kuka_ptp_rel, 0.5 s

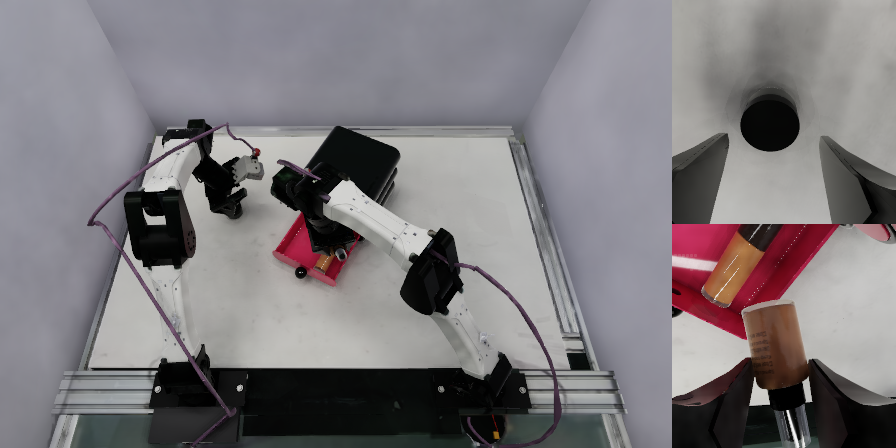R joints 52 133 134 -90 18 39, 285 8 144, 25 -16 -95, 19 -96 21, 38. L joints 2 134 116 -69 24 77, 464 292 61, 8 -40 -91, -97 -25 2, 71. Camera -147 7 965, 51 0 -86, 0 -100 0

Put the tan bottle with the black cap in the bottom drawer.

R: PTP_REL {A1 3.72, A2 5.62, A3 3.39, A4 5.05, A5 10.85, A6 18.64}
R: GRIP(0.0)
L: GRIP(71.2)
